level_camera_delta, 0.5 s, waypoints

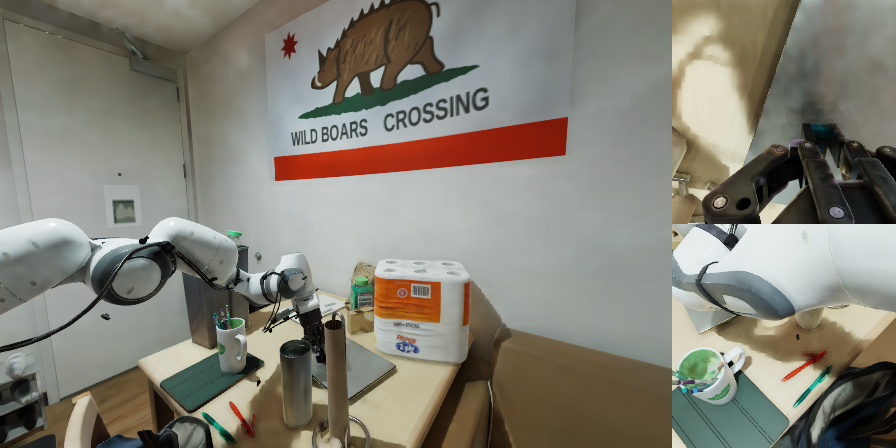R -58 527 817, 25 96 -14, 52 -1 86, 19. Camera 575, 0 11 99, 100 2 0

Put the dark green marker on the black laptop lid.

R494513501500501504485
